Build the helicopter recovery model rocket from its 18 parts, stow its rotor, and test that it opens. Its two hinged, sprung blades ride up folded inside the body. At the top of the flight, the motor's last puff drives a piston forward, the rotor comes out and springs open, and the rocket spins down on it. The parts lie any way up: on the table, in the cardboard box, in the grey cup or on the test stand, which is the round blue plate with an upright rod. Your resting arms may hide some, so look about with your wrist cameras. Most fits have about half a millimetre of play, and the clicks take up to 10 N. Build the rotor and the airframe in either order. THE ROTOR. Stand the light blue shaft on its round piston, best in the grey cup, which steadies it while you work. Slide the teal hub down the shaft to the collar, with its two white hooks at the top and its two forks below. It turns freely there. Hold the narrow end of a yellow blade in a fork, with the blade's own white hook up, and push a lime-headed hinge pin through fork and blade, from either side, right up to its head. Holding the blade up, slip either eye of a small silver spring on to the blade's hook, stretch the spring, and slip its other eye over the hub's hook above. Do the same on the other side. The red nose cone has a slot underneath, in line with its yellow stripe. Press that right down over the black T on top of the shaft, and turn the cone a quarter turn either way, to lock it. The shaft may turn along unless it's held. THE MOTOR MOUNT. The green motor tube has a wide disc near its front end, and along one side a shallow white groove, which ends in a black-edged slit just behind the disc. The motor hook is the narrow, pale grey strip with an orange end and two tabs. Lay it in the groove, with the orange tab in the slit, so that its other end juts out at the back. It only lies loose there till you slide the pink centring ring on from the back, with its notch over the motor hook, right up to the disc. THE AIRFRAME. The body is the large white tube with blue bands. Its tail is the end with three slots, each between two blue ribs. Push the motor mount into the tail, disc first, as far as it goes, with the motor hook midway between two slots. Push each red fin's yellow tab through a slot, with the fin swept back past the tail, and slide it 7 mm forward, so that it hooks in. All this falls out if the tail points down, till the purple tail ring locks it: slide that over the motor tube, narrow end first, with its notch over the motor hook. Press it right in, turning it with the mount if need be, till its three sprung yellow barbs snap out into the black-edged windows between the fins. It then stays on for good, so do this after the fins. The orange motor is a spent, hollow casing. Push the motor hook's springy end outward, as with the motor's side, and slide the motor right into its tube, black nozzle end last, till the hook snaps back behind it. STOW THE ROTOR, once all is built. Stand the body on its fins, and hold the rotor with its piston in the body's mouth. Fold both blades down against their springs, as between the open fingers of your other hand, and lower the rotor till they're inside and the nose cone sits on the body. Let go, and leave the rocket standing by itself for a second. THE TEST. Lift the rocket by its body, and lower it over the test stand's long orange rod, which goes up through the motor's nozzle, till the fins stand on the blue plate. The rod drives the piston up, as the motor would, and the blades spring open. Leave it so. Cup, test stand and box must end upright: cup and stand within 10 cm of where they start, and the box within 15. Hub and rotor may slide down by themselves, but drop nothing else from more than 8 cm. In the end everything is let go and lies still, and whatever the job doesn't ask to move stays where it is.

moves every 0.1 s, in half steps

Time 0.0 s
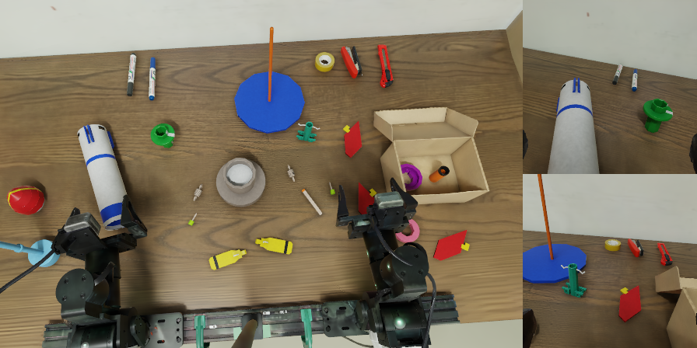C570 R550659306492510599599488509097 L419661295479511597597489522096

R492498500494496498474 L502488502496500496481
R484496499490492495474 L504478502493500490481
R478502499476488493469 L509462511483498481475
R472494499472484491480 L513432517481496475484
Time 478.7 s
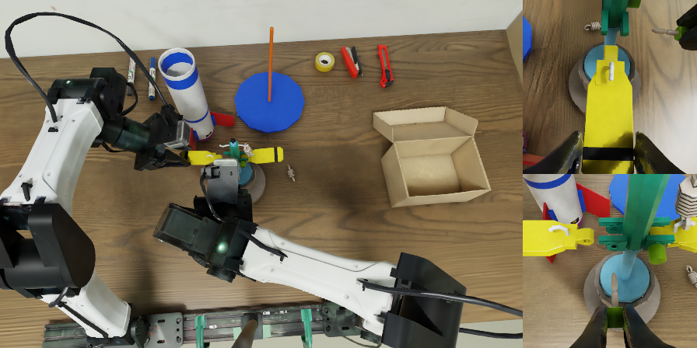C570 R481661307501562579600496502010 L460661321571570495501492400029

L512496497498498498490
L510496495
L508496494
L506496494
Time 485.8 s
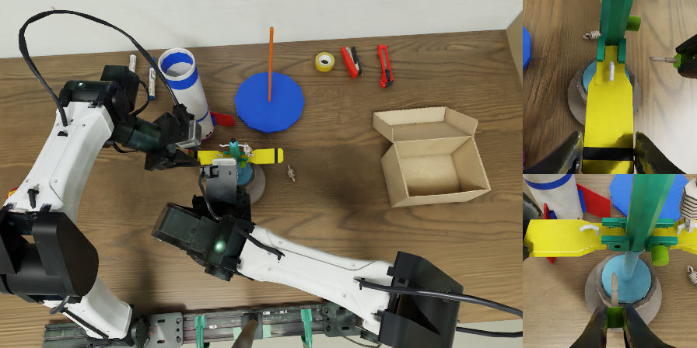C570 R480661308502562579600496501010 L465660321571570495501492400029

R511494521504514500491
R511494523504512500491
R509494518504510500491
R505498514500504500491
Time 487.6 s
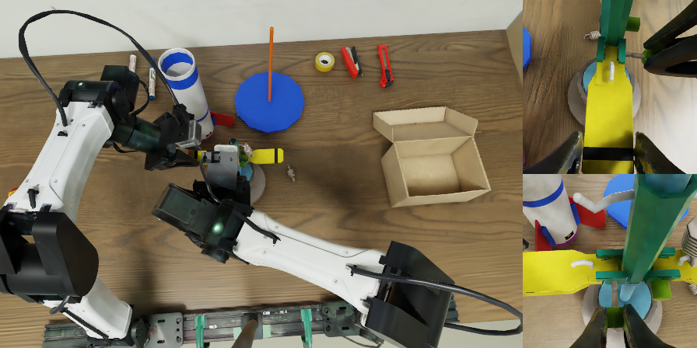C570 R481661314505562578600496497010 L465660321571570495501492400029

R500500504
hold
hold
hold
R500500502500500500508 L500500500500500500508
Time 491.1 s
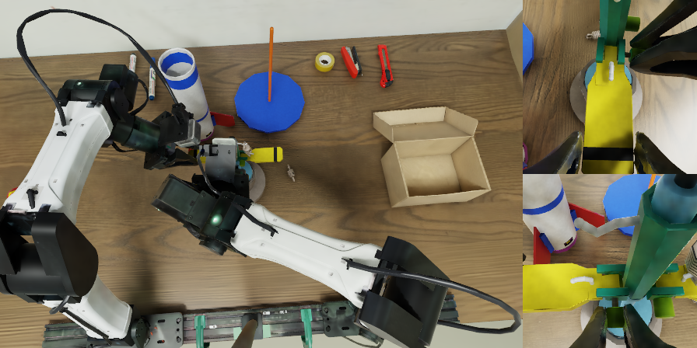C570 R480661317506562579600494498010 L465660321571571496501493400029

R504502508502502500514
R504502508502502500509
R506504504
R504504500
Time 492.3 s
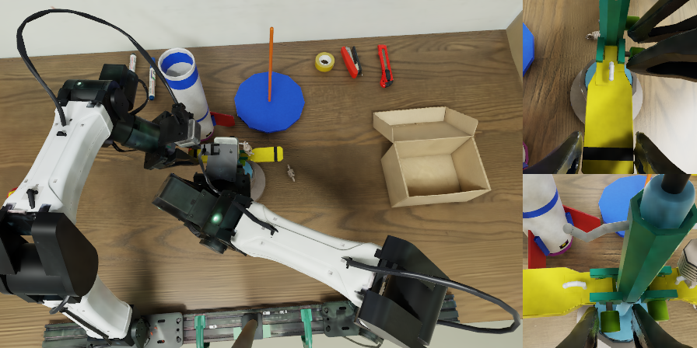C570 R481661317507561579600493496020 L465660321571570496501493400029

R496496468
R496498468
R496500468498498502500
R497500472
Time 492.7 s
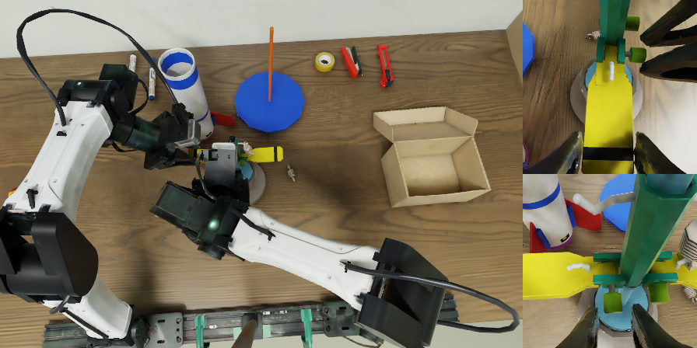C570 R481661315508561579600492497020 L465660321571570496501493400029

R497498478
R497496482
R497496482
R497496482
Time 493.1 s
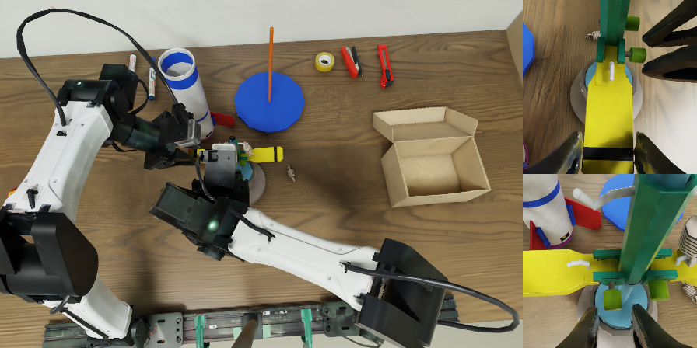C570 R481661315508562578600492496020 L465660321571570496501493400029

R497496482
R497496486
R501496490
R504496494
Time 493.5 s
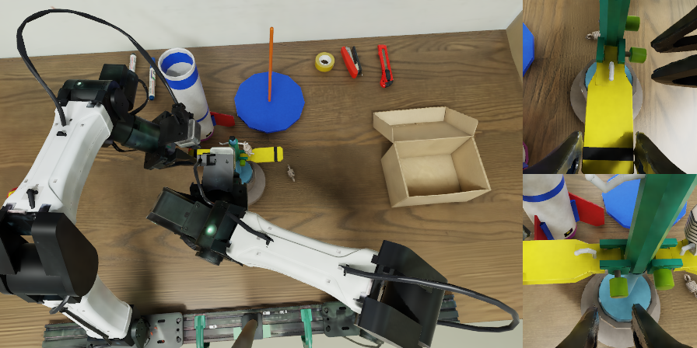C570 R480661313507562578600493497020 L465660321571570496501493400029

R504494496
R504494498
R502494498
hold
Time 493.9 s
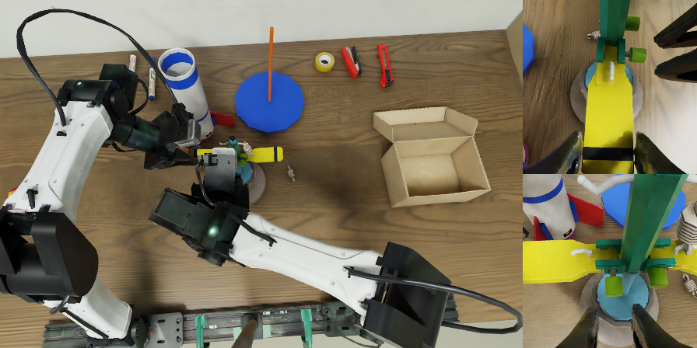C570 R481661313506562578600494497020 L465660321571570496501493400029

hold
hold
hold
R500500500500500500481 L500502498500500500490
R500500500500500500481
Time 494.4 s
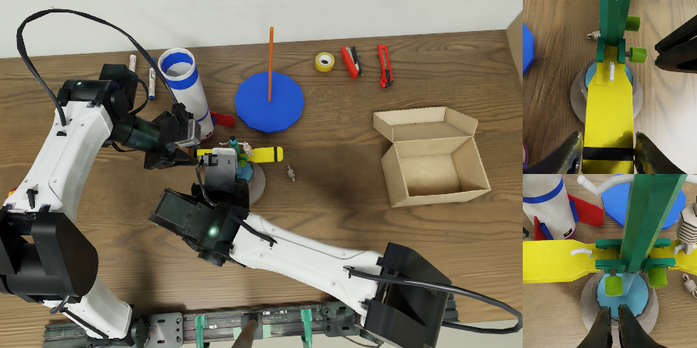C570 R481661312506562578600494497002 L465660321571570496501493400029

hold
hold
hold
hold
R503504510 L498500500
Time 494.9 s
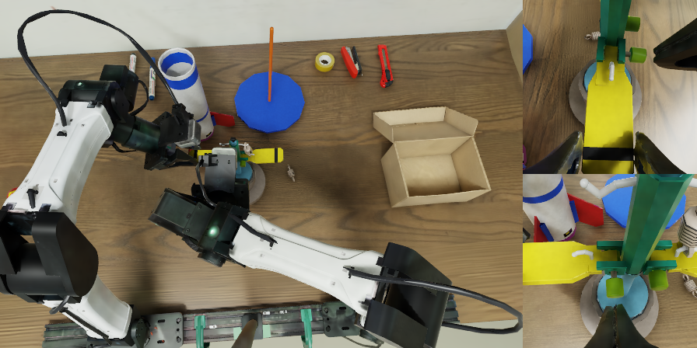C570 R481661312506562578600494497000 L465660321571570496501492400029

R507506518496500500500
R507510524 L498498500
R505512528498500498500 L500500498
R504504532502502498500 L500500494500502502490
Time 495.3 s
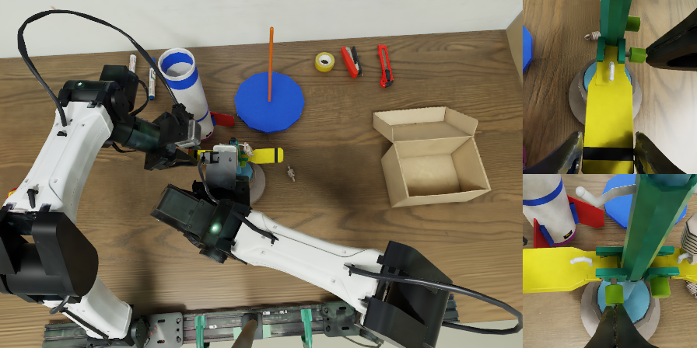C570 R481661314506562578600495497000 L465660321571570495501492400029

R504498532504504498500 L503500490498504502490
R508496530504506498500 L503500488498504502490
R510496531506506498500 L505500484496506502490
R512494533506508498500 L505502482496506502490
R514492535508508496500 L507502480496506502490
R514492535508508498500 L507502480496506502490
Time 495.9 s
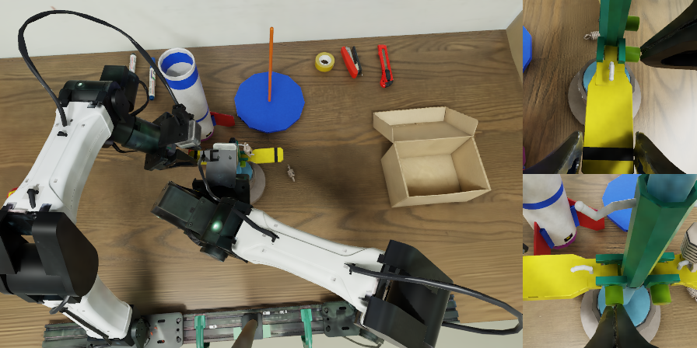C570 R481661315505562579600494497000 L465660321571570495501492400029

R514492535508508498500 L507502480496506502490
R512494531506508498500 L505500484496506502490
R511498529504506498500 L505500488498504502490
R507500524504506498500 L502500492
R503502520502504500500 L500498496500502500490
R503502520
R501504514500502500500 L500498500
R499504510498500500500 L498498504502500500490
R500504508 L498498506
R500504508 L498498504
R499504510 L498498504
R499504510 L498498504
R499504510 L498496504
R499504510 L498498504
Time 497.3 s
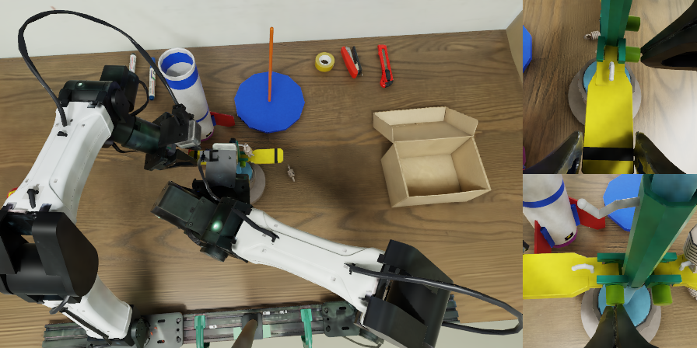C570 R480661315505562578600494498000 L465660321571570495501492400029

R500504508 L498498504
R500502508 L498498504
R500502508 L500498504
R500502508 L500498504
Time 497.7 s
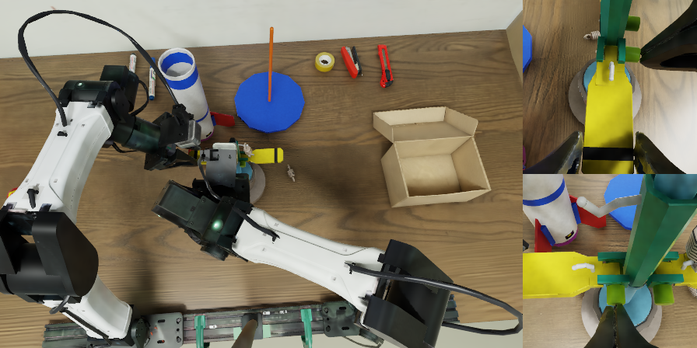C570 R480661315504563578600495498000 L465660321571570495501493400029

R500502508 L500498502
R500502506
R500502504
R500502504
R500500504
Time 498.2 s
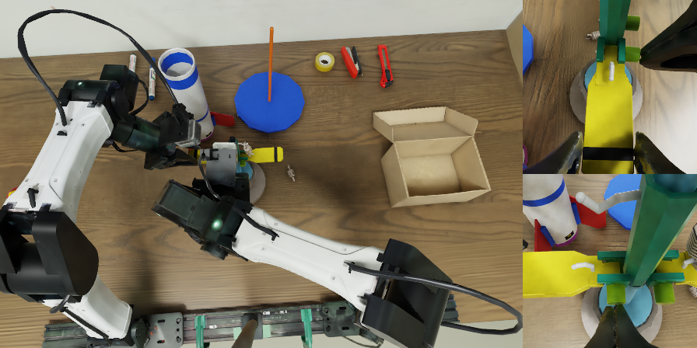C570 R480662315505563578600495498000 L465660321571570496501493400029

R500500504
R500498504
R502496504
R502494504
R500496504
R503492484504500500500
R506488470
R508488466
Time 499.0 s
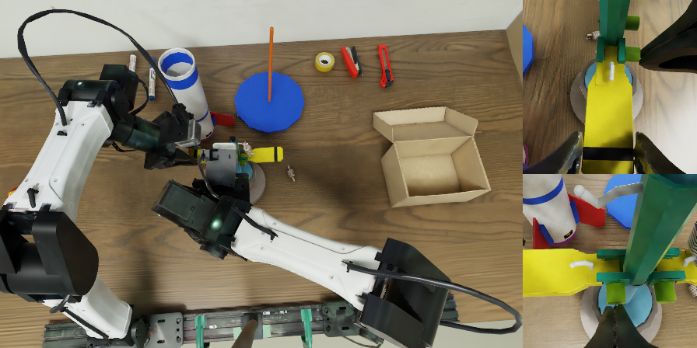C570 R481662315506563578600494498000 L465660321571570496500493400029

R500474456504500504500
R485460443504498508500
R485464449502496508500
R488468463501498510500
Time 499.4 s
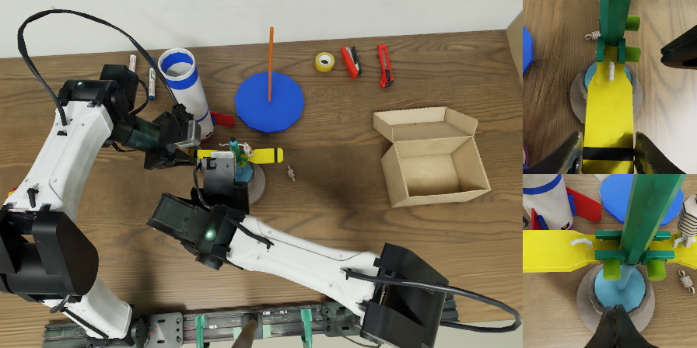C570 R481661311508563578600491497000 L465660321571570495500494400029

R497476476500498508500
R495476476500498508500
R491476478502496508500
R491474478502496508500
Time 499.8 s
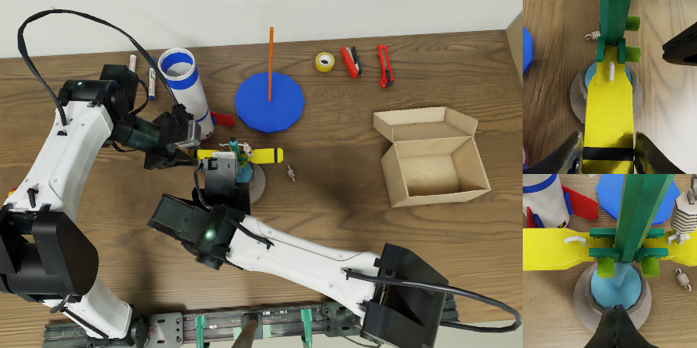C570 R482661310509563577599490497000 L465660321571570495500494400029

R489474477502496508500
R489474477502496508500
R491476482501496510500
R495480490502498508500
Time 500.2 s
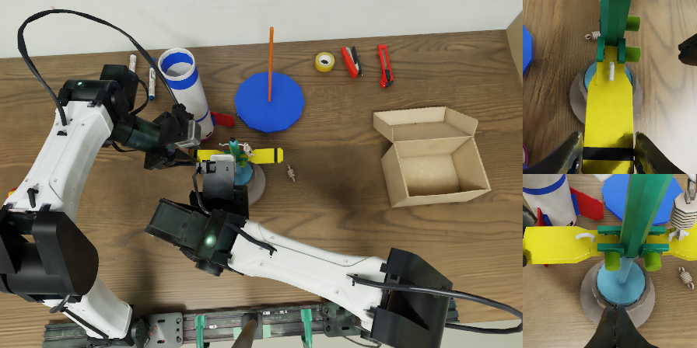C570 R480659308506562578600493498000 L465660321571570495500493400029

R498492494
R498502496
R500504498
R500504498
R502504500
R500504500
R500504500
R500504500
R500504500
R500504500
R500504500
R500504500
R500504500
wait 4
R512492505496502502528
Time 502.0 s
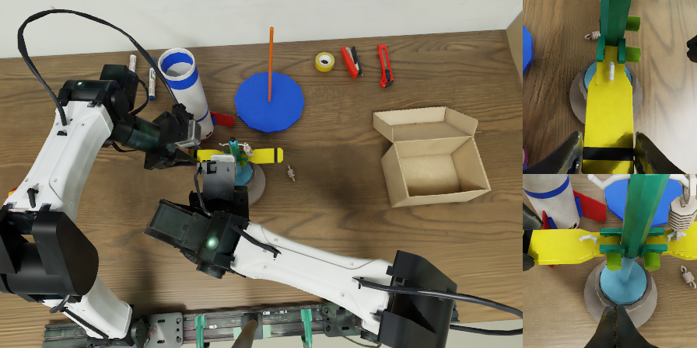C570 R480658308505563578600495498005 L465660321571570495501493400029

R524482509492506508528
R542446504487508515528
R556408503487512525512
R566382497486512531505
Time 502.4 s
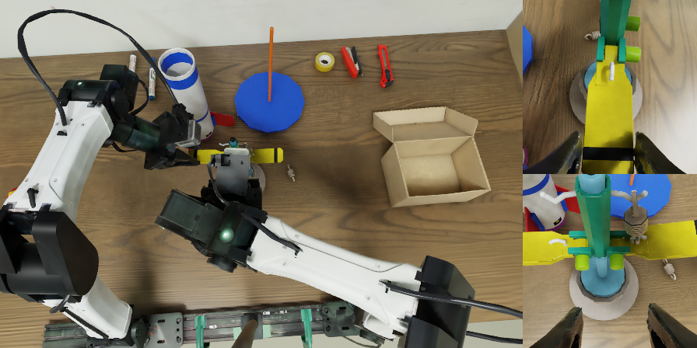C570 R488651307506569572600496496038 L465660321571570495501493400029

R570380494486510533500
R561432519477502515500
R548480547470496500500
R526512545472490491500
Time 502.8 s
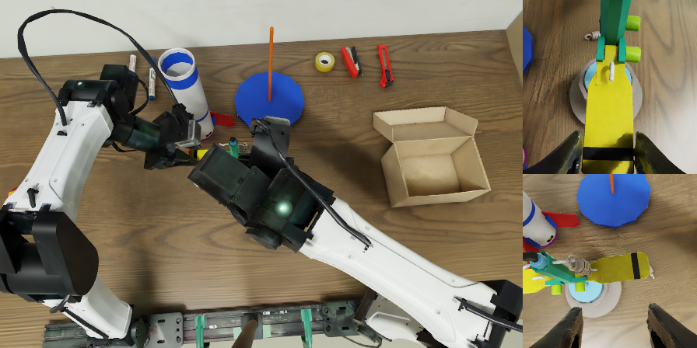C570 R500639311504576565599503490038 L465660321571570495501493400029

R513534549473482487500
R509540557473478485500
R516542571473476485500
R509532555479478489500
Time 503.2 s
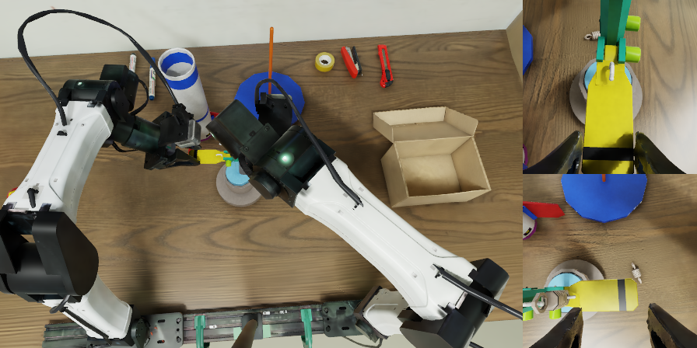C570 R503645321506584554600495497038 L465660321571570495501493400029

R511532553480476493500
R515532559480476495500
R524536571478476495500
R528546570476476495500
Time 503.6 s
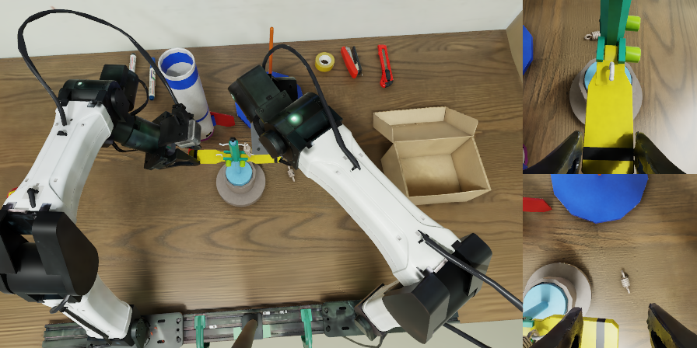C570 R508650330505589546599492506038 L465660321571570495501493400029

R531550564476474497500
R535552560476472499500
R520536541482478499500
R512548533478480499500
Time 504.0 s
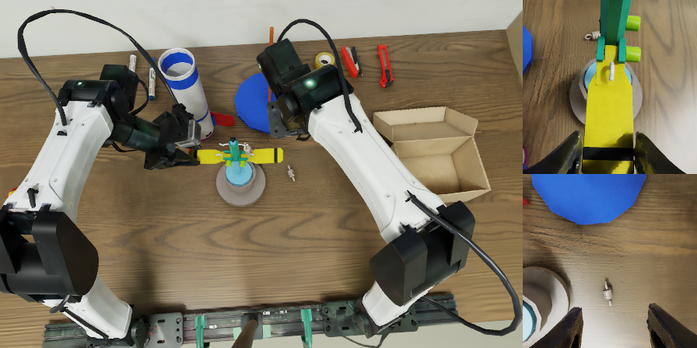C570 R514656339504593536598490515038 L465660321571570495501493400029

R508562530472480499500
R508574532470482496500
R509588526464486494500
R501588516464486494500
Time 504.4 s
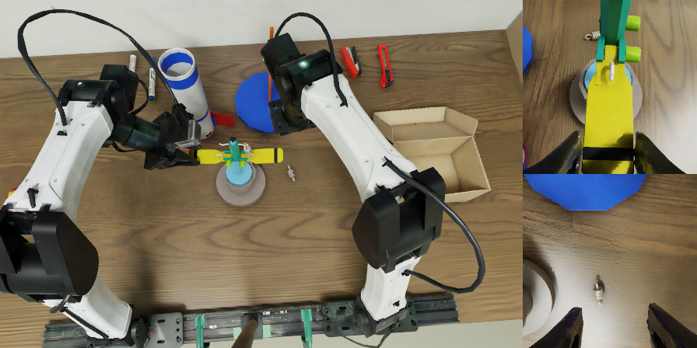C570 R516668343506598520596489524038 L465660321571570495501493400029

R497580512468488496500
R500582504466490496500
R502584502464492494500
R502582502468494496500
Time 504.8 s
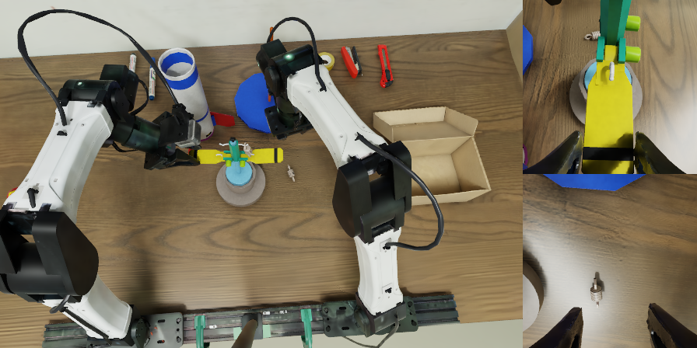C570 R515680343510599503594489531038 L465660321571570495501493400029

R503586488466494496500
R503580476464496496500
R501572474466496496500
R498550468476500499500
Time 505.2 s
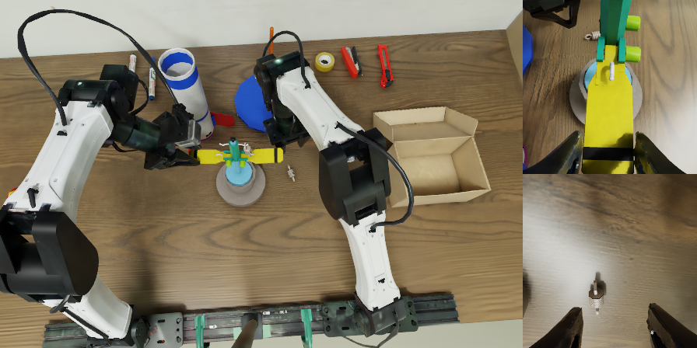C570 R516692339515598486593491536038 L465660321571570495501493400029

R496528464484502499500
R496512460490502499500
R496506460490504499500
R492494464494504502500
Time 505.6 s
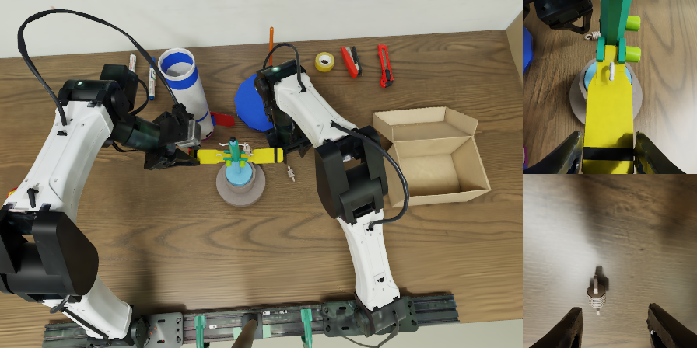C570 R517696334518596478593491536038 L465660321571570495501493400029

R489486471
R489484473
R489484479500504502500
R489480481502504502500
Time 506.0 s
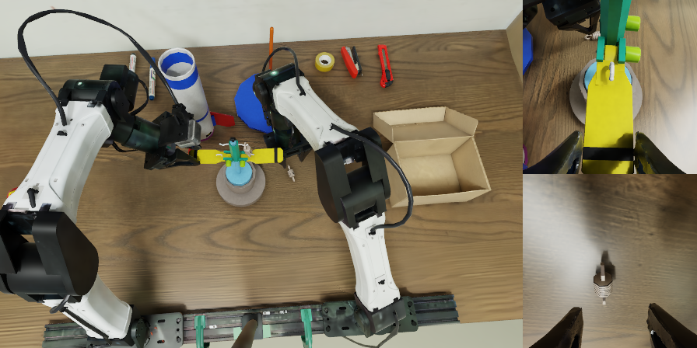C570 R516695331518596478593491536038 L465660321571570495501493400029

R489478485504506502500
R493480488504506502500
R494482492504504502500
R496488492
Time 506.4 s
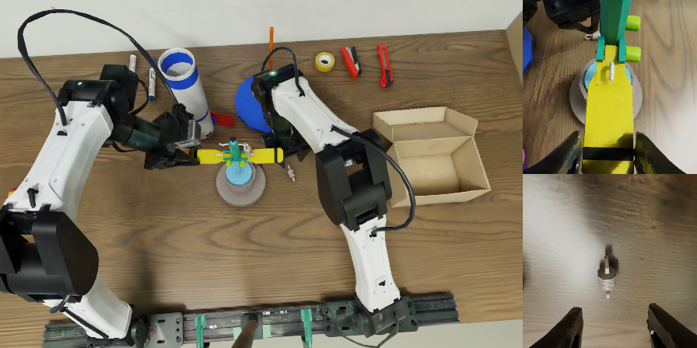C570 R516694331518596479593491535038 L465660321571570495501493400029

R497490490
R497490490
R495490490
R494490494
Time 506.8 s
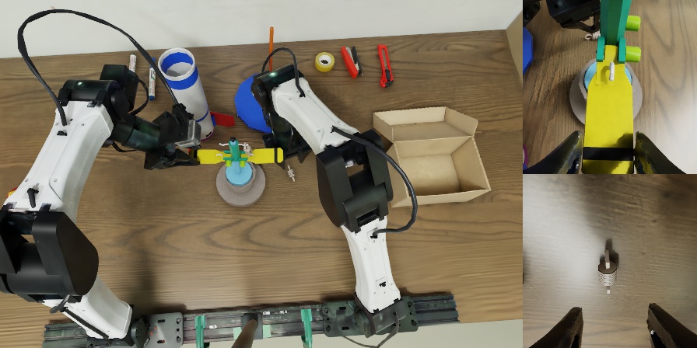C570 R516693330518596479593491535038 L465660321571570495501493400029

R496492498
hold
hold
hold
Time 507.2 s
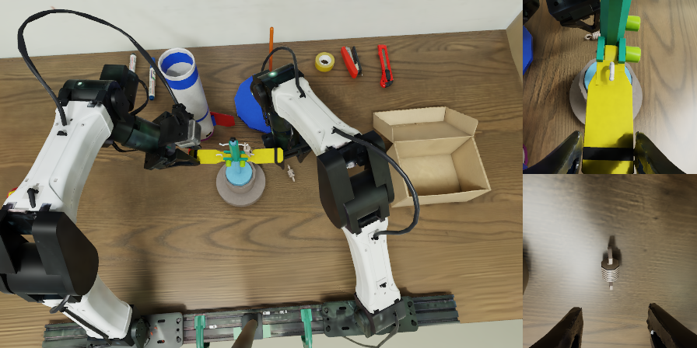C570 R515692329517596479594491534038 L465660321571570495501493400029

R510512503498502504500
R522522509498502506500
R522536505496502508500
R520542501496500508500
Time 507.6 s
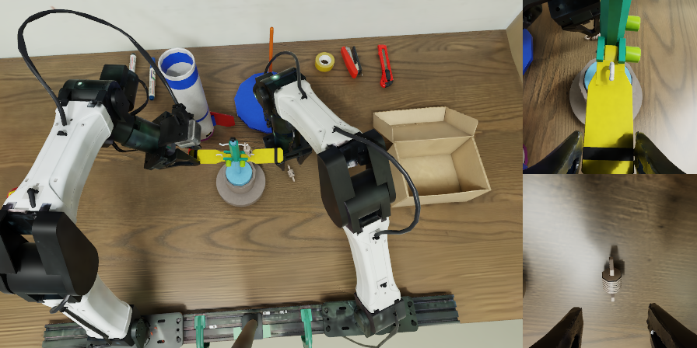C570 R516696330514597479594494533038 L465660321571570495501493400029

R518542497496500508500
R512532497496498506500
R510524497496498504500
R508522498
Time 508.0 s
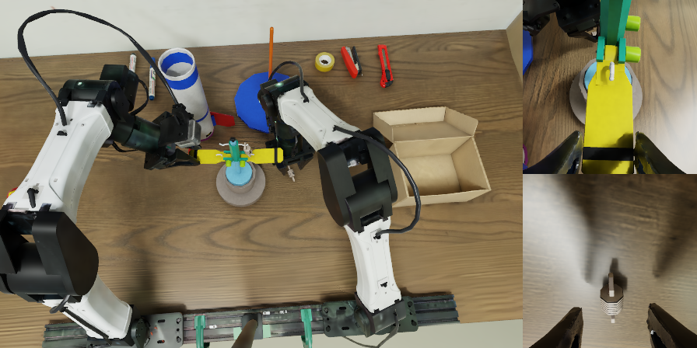C570 R516701328512597478594496533038 L465660321571570495501493400029

R508522498
R508522498
R508520498
R504518496
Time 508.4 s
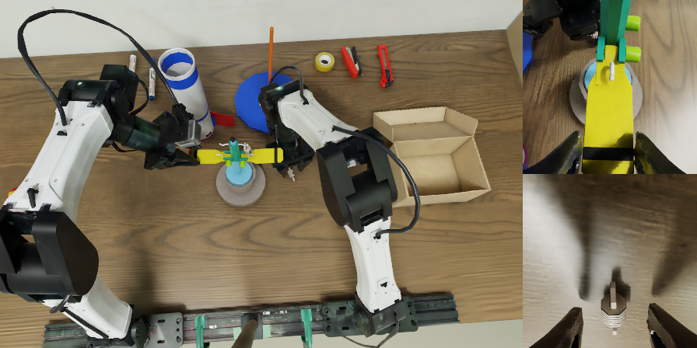C570 R516703328511597478594497533038 L465660321571570495501493400029

R498518494
R500514498
R502512498
R502510500
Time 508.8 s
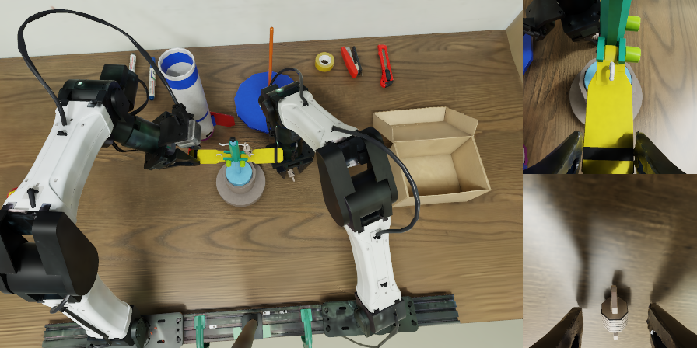C570 R516704327511597478594497533038 L465660321571570495501493400029

R502510500
R504510500
R504510500
R502510500
R504508498
R504508498
R502508498
R502508498
R502508498
R502508498
R502508498
R502508498
R502506498
R500502500
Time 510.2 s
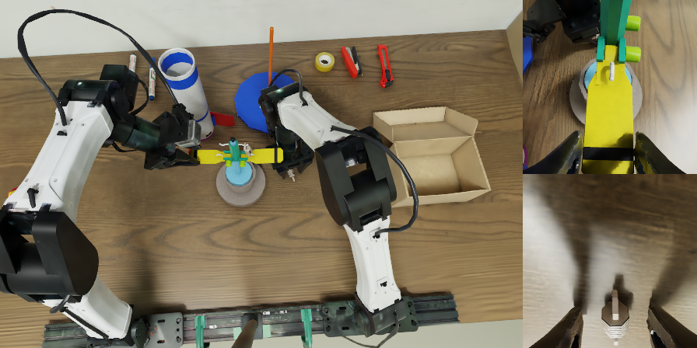C570 R516705327511597477594497533038 L465660321571570495501493400029

R500502500500500500462
R500502500500500500462
R502502500500500498486
R502502500500500498488
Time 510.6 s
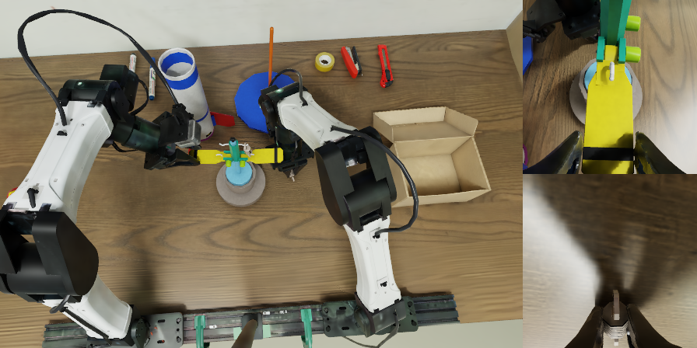C570 R516705327511597477594498533013 L465660321571570495501493400029

R502502500500500498488
R502502500500500498488
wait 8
R511478513504500498490
R521454525508500496490
R541444514508500498490
R562436507510500499490
R574430494508500498490
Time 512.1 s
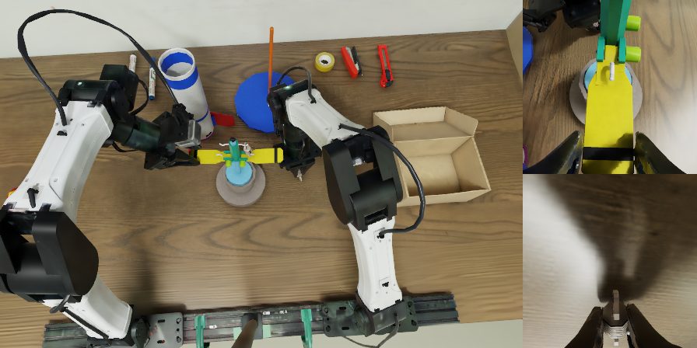C570 R522703326512596475595496532013 L465660321571570495501493400029

R565408491526498505490
R550394493544498510490
R525390489555498513490
R507394480559498513490
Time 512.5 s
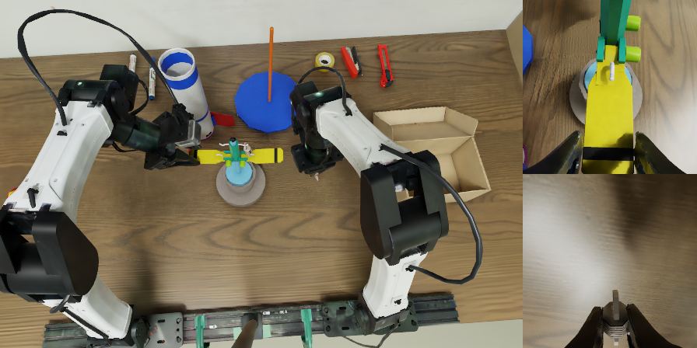C570 R530691324507600494595496531014 L465660321571570495501493400029

R502412470555500513490
R504422464553502513490
R494428466553500513490
R490430465554500511490
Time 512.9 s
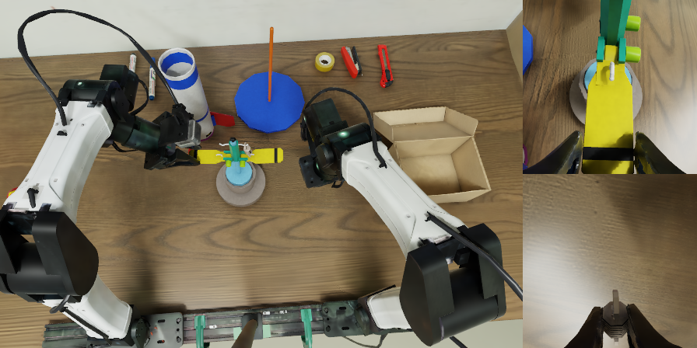C570 R530681319499597523595494531014 L465660321571570495501493400029

R478430469554500511490
R471430470554500511490
R463426472553502513490
R461424472553502513490
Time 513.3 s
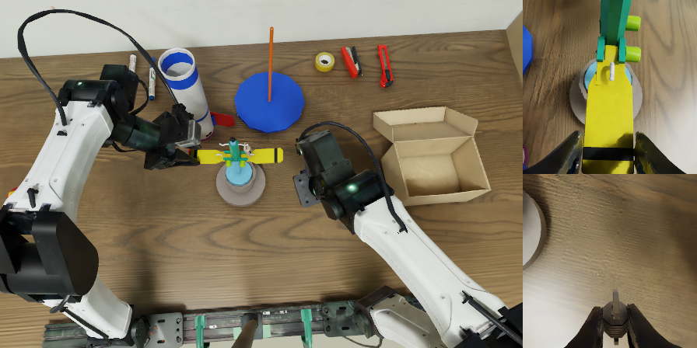C570 R523672314491587549594491533014 L465660321571570495501493400029

R459422474553506517490
R461422476553508521490
R455424484551514521490
R450426489551518521490
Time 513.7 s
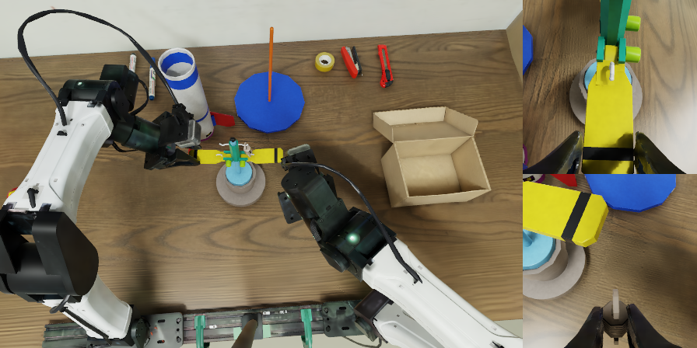C570 R512662310481569570594492534014 L465660321571570495501493400029

R448432501545524518490
R454436508539528516490
R451438515537532516490
R471446515527526513490
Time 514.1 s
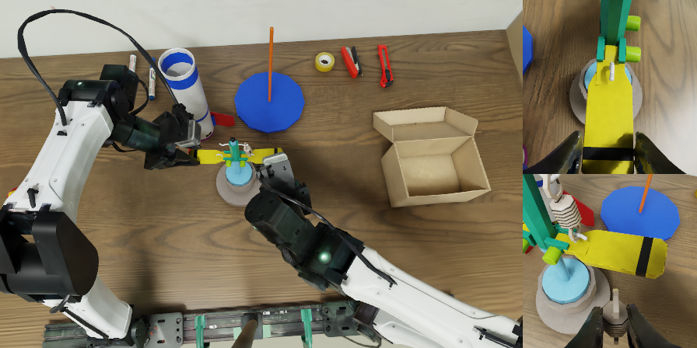C570 R501658309483555582596490527014 L465660321571570495501493400029

R463434510531526518490
R448424503535528522490
R428426498537526524490
R430432502535530522490
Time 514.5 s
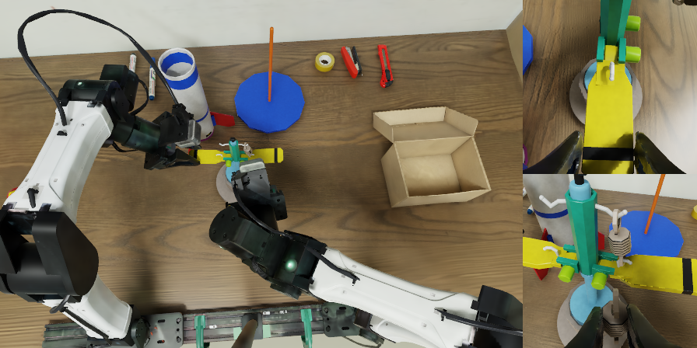C570 R490654309487543589598491519014 L465660321571570495501493400029

R432436506533534522490
R429436508531534522490
R429446516529534522490
R431454524529532522490
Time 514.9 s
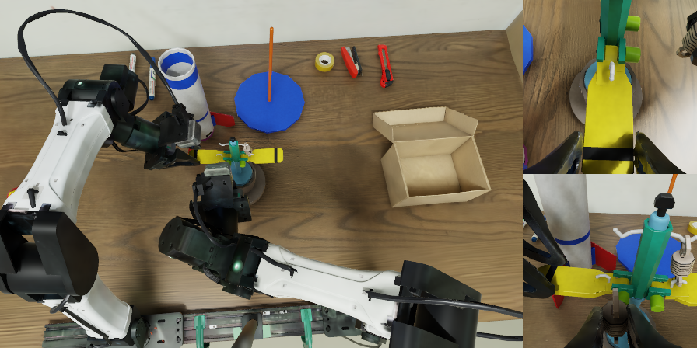C570 R477653311498532595599491506014 L465660321571570495501493400029

R437462525525528519490
R466470530519520515490
R492470534513514513490
R510470535508510508490
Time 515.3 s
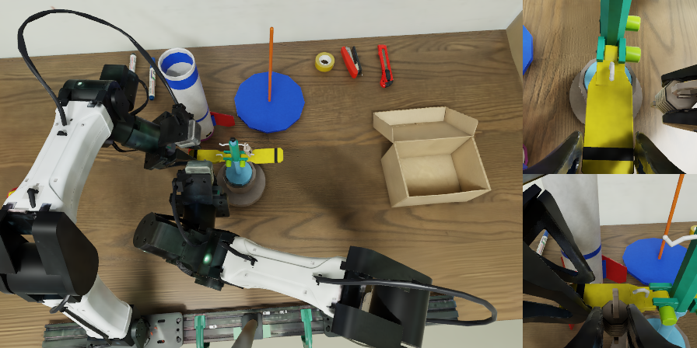C570 R471654315503526596600495498014 L465660321571570495501493400029

R514476535506508504490
R512480533504506502490
R509486526
R507492522
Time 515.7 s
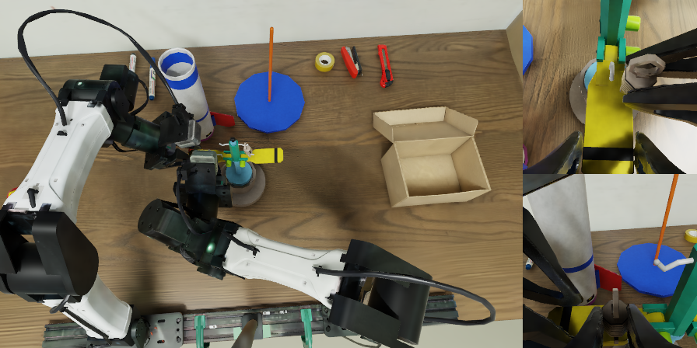C570 R472653319506525597600496495014 L465660321571570495501493400029

R505492518500500500490
R503486516500500502490
R501480516502498504490
R501478512504500506490
